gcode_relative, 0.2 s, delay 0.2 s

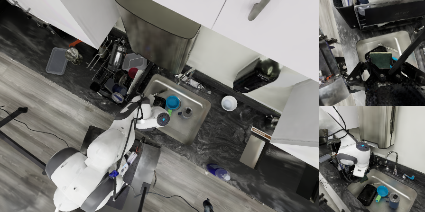R 443 -120 278, 22 31 -93, 90 -44 7, 66. Camera 304 -224 1346, 16 5 -99, 31 -95 0

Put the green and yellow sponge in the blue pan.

G91 G1 X9.4 Y-17.4 Z-16.2 A2.8 B-1.3 C-3.3 S25.7
